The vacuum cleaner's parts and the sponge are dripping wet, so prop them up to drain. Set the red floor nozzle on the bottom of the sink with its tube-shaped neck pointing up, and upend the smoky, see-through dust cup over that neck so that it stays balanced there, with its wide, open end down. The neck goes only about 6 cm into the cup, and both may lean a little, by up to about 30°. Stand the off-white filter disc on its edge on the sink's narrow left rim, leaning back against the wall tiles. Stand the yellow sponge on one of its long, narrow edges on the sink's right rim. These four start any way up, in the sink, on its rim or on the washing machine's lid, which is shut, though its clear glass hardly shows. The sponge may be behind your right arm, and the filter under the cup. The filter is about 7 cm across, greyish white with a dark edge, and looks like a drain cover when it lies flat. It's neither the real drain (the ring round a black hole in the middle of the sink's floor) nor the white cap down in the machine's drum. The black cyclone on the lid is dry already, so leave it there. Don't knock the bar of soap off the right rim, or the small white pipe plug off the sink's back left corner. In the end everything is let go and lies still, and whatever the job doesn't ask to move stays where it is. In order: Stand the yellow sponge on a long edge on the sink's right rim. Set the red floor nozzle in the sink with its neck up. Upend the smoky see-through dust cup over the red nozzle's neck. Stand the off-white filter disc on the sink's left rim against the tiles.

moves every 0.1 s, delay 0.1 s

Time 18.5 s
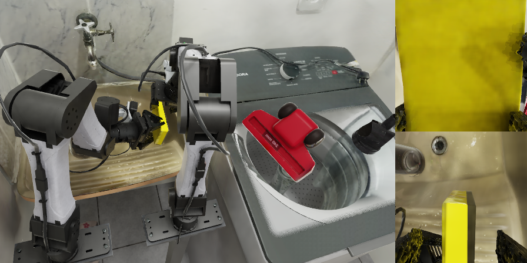C550 R491659402467593517594530517064 L495666390583531546531405509066

R497510506
R498509506502500499495
R498507506502500499495
R499505507502501499494
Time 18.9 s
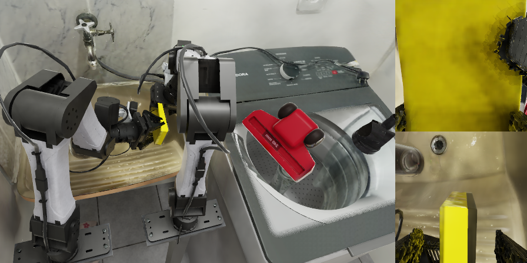C550 R491661402467593517594530518060 L495666390583531546531405509066

R499504507502501499494
R500504506501501499494
R500504506501500499494
R500503505501500499494
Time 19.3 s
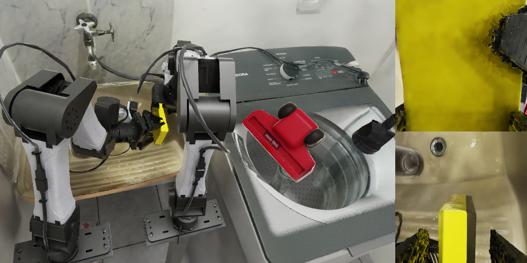C550 R491662403467593518594530517052 L495666390583531546531405509066

R500501504501500499494
R500499503501500500494
R500499502500500500494
R500499501500500500494
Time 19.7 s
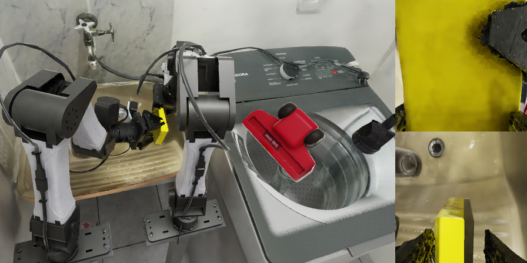C550 R491663403468593518594529518043 L495666390583531546531405509066

R500499501500500500494
R500498501500500500494
R500498501500500500494
R500498501500500500494
